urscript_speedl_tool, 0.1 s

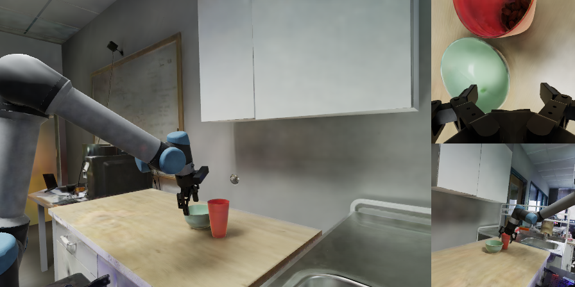R -101 279 954, 11 95 30, -31 32 -89, 85. Camera 386, 0 4 100, 100 2 0

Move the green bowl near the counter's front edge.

speedl(in_tool([0.000, 0.002, -0.006, 0.00, 0.00, 0.00]), a=5)
rq_move(0)
